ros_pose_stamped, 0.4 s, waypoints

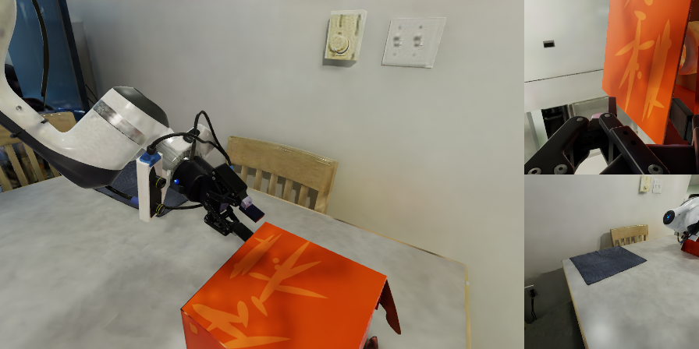R 618 -221 156, -3 -94 -34, 12 34 -93, 54. Camera 321 -436 416, 76 51 -41, 57 -82 3
pose: {position: {x: 0.6181, y: -0.2212, z: 0.1562}, orientation: {x: 0.055, y: 0.817, z: -0.574, w: 0.023}}
gripper: {position: 0.0538}

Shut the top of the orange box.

pose: {position: {x: 0.6250, y: -0.1644, z: 0.1921}, orientation: {x: 0.019, y: 0.824, z: -0.567, w: 0.000}}
gripper: {position: 0.0878}
